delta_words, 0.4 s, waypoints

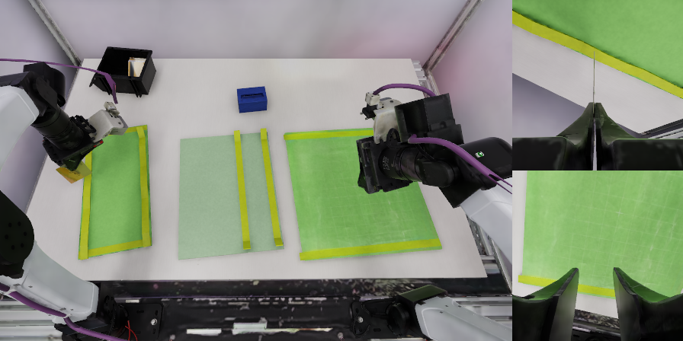R 237 539 259, -14 86 50, 96 0 28, 35. L -419 604 321, -7 99 8, 61 11 -79, 0. Camera 709, 1 89 45, 100 -1 0

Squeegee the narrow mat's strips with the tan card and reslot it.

R right 0 tipaway 0 open 1 L right 2 down 10 near 6 tipaway 2 cw 2 close 1
